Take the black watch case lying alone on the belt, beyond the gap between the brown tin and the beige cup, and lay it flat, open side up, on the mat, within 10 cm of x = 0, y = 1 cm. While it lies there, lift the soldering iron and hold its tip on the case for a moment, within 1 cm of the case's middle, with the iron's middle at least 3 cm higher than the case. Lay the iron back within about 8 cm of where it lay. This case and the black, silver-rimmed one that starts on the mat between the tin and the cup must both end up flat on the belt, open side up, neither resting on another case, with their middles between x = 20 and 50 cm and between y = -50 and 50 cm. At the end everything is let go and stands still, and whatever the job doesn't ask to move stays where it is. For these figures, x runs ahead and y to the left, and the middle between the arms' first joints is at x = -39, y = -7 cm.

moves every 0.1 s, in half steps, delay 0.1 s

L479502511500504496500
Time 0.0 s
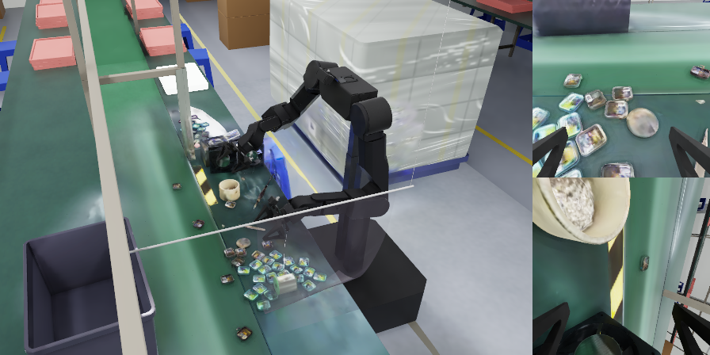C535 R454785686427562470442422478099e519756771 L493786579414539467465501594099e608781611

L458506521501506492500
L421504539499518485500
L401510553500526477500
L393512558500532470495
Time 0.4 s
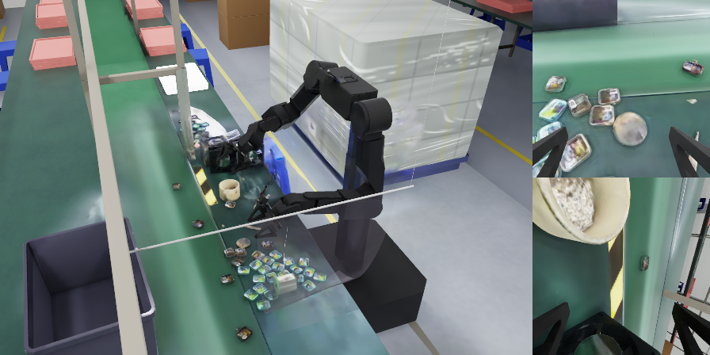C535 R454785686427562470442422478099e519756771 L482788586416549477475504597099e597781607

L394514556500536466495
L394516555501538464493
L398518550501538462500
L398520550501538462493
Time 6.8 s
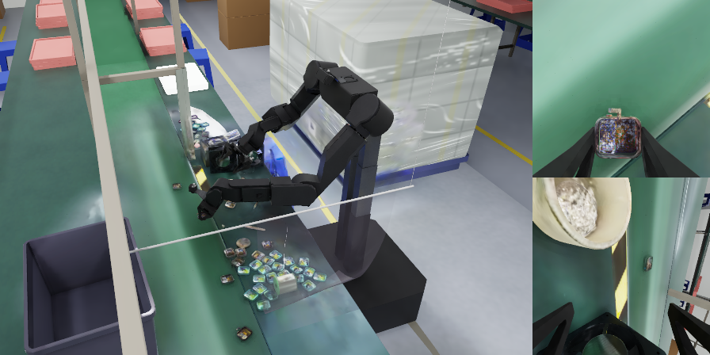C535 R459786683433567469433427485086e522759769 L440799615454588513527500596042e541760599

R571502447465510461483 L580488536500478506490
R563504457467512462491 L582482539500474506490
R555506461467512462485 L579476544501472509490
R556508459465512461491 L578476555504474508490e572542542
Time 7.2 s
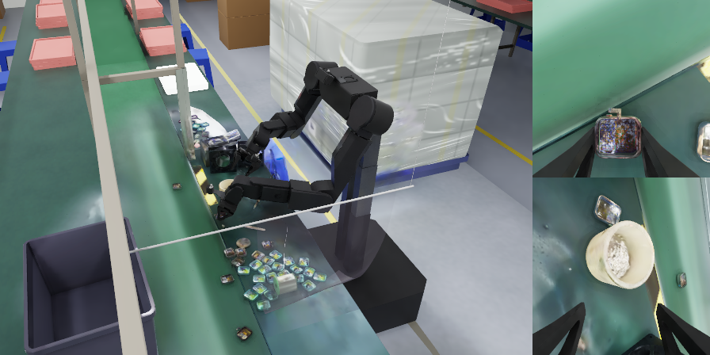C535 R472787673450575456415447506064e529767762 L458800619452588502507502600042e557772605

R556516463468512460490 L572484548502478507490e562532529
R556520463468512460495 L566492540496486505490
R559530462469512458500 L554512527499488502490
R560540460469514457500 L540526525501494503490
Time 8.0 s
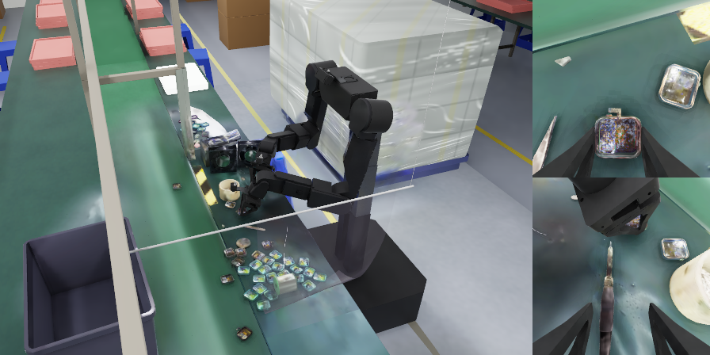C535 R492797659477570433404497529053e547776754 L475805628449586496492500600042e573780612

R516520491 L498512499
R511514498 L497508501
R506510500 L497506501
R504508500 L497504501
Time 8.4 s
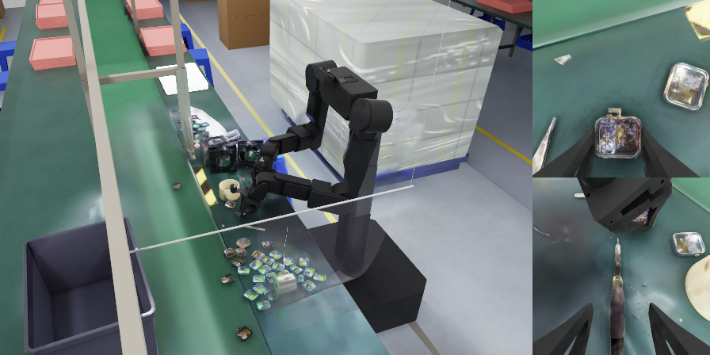C535 R493798658478570432405499530053e549777753 L475806628450586495492500600042e574780612

R504508500 L497504501
R504506500 L497504501
R504504500 L499504502
hold
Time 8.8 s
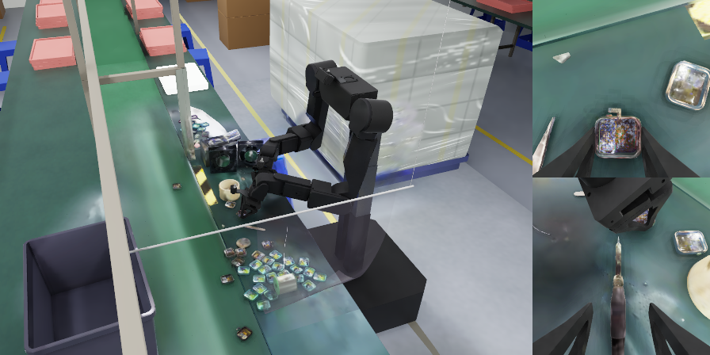C535 R494799658478570432405499530053e549777753 L475806628450587495492501600042e573780612

hold
hold
hold
R502508501500498500500 L500498500500500500524
R503516503500496500500 L500496500500500500524
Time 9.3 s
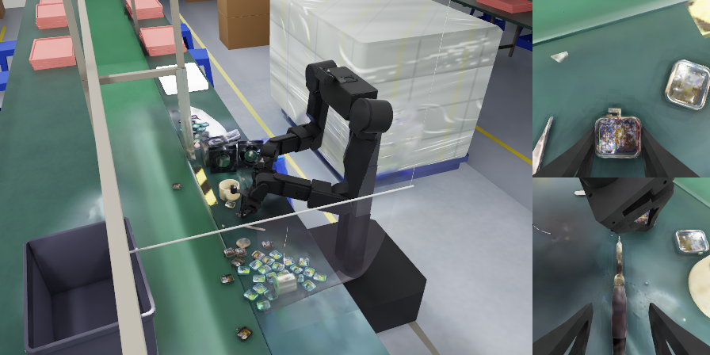C535 R494799658478570432405499530053e550777753 L475807628451587495492501600047e573780612

R502524505 L500492500500500500518
R502524507 L500490500
R502522507 L500472500e492494482
R502520507 L503454499e488492476
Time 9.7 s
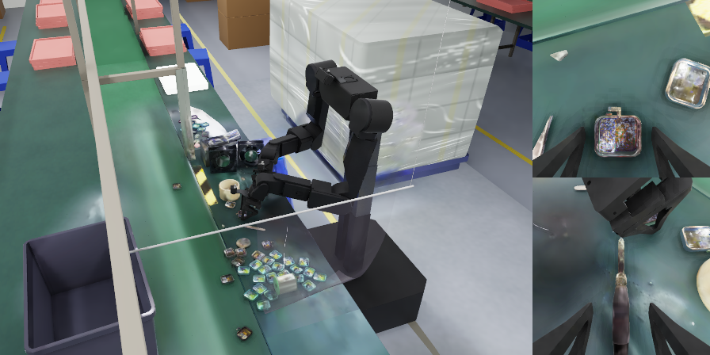C535 R494803657479570431404500530053e550777753 L476806628453588496491500600065e573780610

R500520506502500501486 L503428475496502505500
R500518504502500501486 L506414455498500506500
R500508504503500499493 L511432425499500508500
R500500504 L513454402499498508500
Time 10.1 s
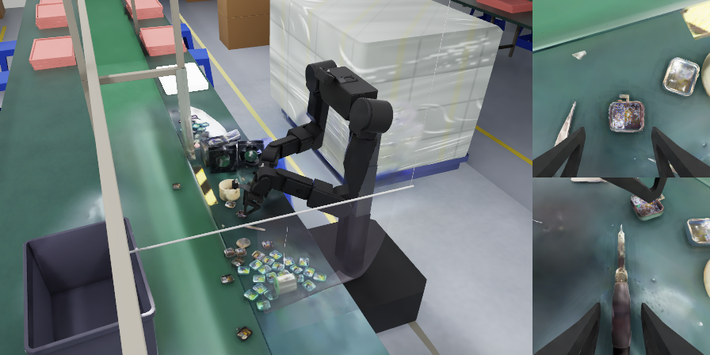C535 R495806658478570432405499530038e550777753 L478796623453588497492499600065e574778603

R499496504500498500467 L521478392496498505500
R497494503499498502467 L518484404
R497494501497500501480 L516488423
R497494501497500501490 L514490433e522480446
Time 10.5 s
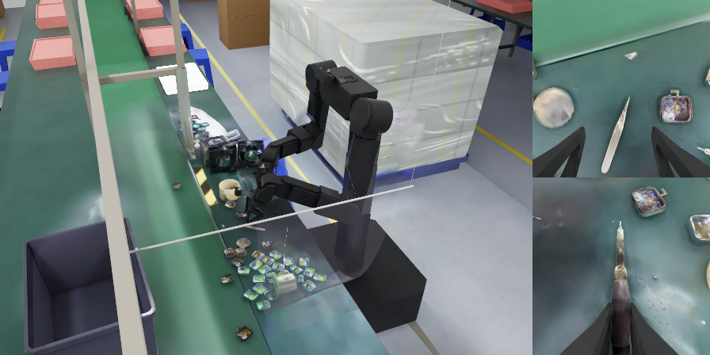C535 R495806658479570432404499530016e550777753 L482794604451587496491500600065e579775592

R499496502500500500490 L511490448e516482452
R497496503500500500490 L509490454
R496474500503500499490 L501488481
R496450499504502500490 L496488492
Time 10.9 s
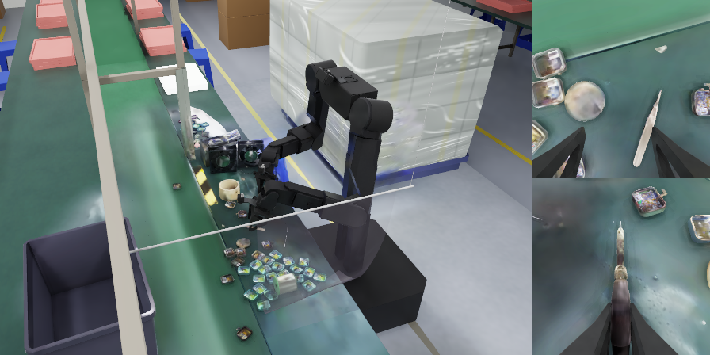C535 R496806659481572434404502530016e550778752 L485795597452588496491500600065e582773586

R490424492518510496490 L495488496
R488404485532516488490 L495488496e496490482
R478390456529518490490 L497488497e495488479
R479398443527518491490 L500492496
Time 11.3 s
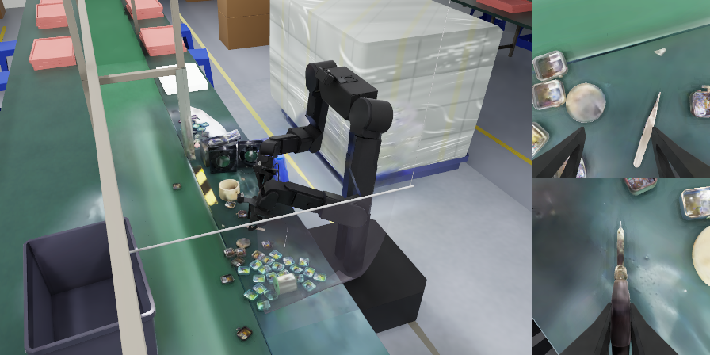C535 R495795661484589457409503540016e538775747 L484793596451587495492501600065e582772584

R471428436531516490490e165344501
R457454456549506495490e119248469 L500502504
R450486458541506498490e236294430 L500502504
R454512453531504503490e343360416 L500502504e496490482
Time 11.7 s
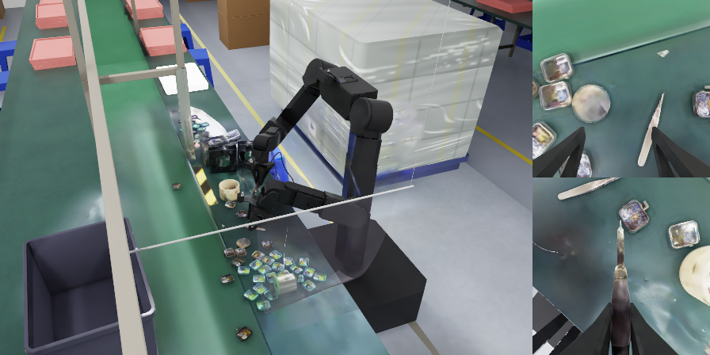C535 R492784647491595471413507549016e501758739 L484793596451587495491501600065e582771582

R458532482521502508490 Le495488479
R489542496507504498490 L500498496
R512530496e495494492 L498496493
R507510494e490488492
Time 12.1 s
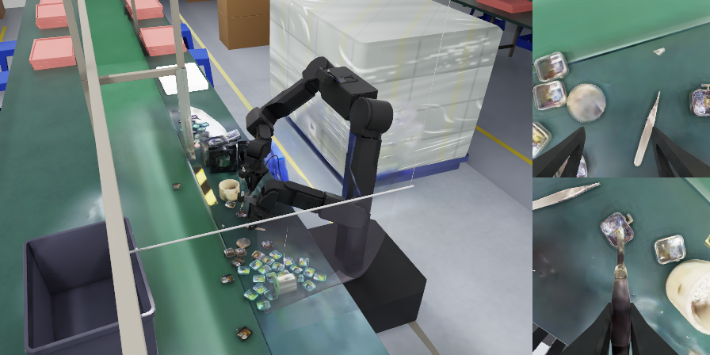C535 R487790646489597480414501552016e487745732 L484793597451587496492501600065e582770581

R498496495
R488486493
R489488494
R489490494
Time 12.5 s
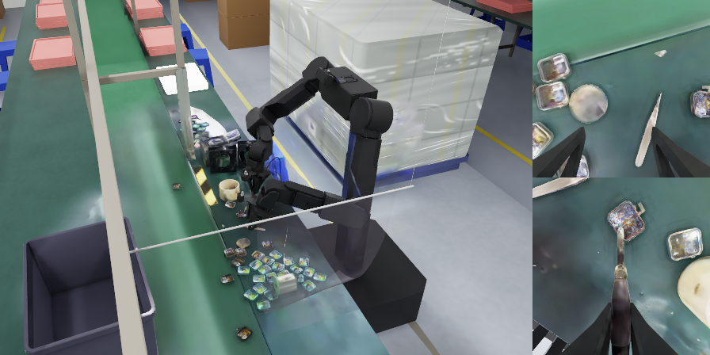C535 R488791646489597481414500550016e486745731 L484793596451587495491501600065e582770581

R493492495
R497496497
R499498497
R499498497
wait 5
R499506504
R499512508
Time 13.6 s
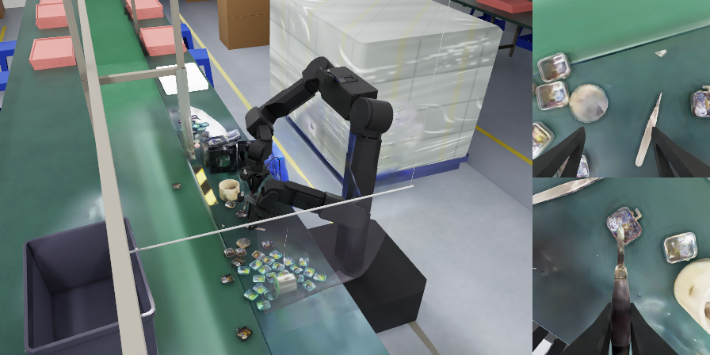C535 R487790645488597480414500551016e486744731 L484793596451587495492501600065e582770580

R501516513
R503520514e485476507
R502520511e480470503
R501520520506496500490
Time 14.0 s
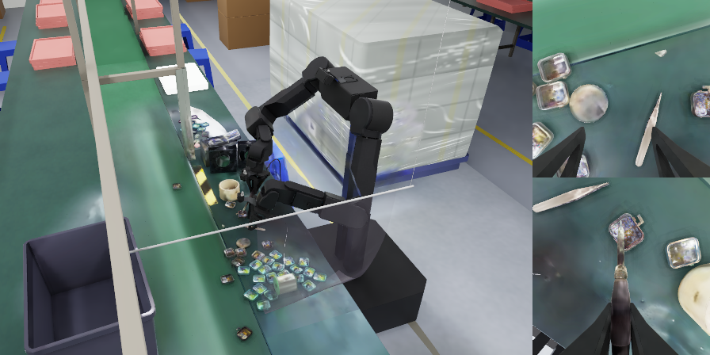C535 R488792645488597479413500550016e485743731 L484793596451587495492501600065e582770580

R495514513
R501516513
R503516514e489482500
R506516513e487480500
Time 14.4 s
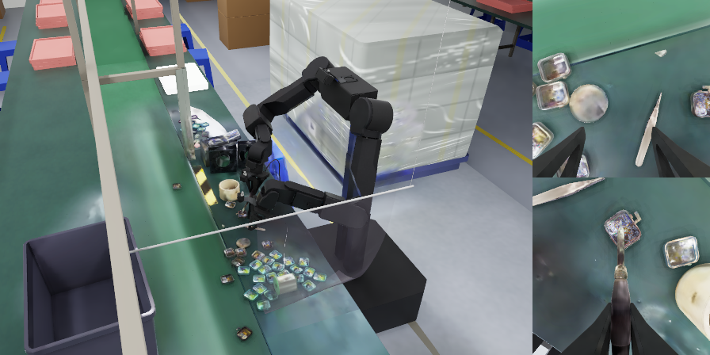C535 R487793644488597477414501551016e483740730 L484793596451587495492501600065e582770580

R499510515
R500508513
R501510513
R501510513e494488504
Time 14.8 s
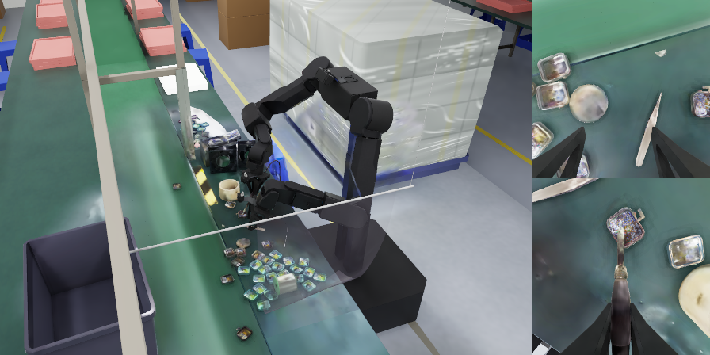C535 R487794645487597478413500550016e482738730 L484793596451587495492501600065e582770580

R501510513e494488504
R499508515
R500508513
R503508510
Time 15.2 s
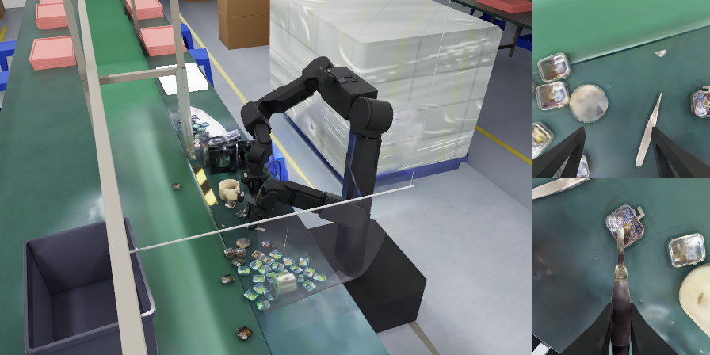C535 R487794645487597478413500550016e481737730 L484793596451587495492501600065e582770580

R504506506
R502504505
R502502505
R503502503
R503504503
